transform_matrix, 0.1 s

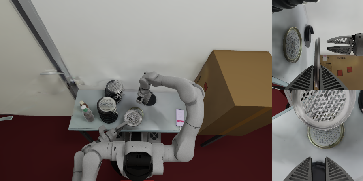R 439 -37 151, 0 0 -100, 44 90 0, 29. L 264 90 126, 69 -71 -17, 12 -13 99, 11. Camera -152 25 1295, 53 0 -85, 4 -100 3
right matrix: -0.896 0.444 -0.001 0.439 0.444 0.896 -0.001 -0.037 0.000 -0.001 -1.000 0.151; gripper: 0.029
left matrix: 0.719 0.118 0.685 0.264 0.695 -0.126 -0.708 0.090 0.003 0.985 -0.172 0.126; gripper: 0.011

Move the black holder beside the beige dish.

right matrix: -0.896 0.444 -0.001 0.448 0.444 0.896 0.000 -0.036 0.000 -0.001 -1.000 0.147; gripper: 0.030
left matrix: 0.720 0.118 0.684 0.264 0.694 -0.125 -0.708 0.090 0.002 0.985 -0.172 0.126; gripper: 0.000
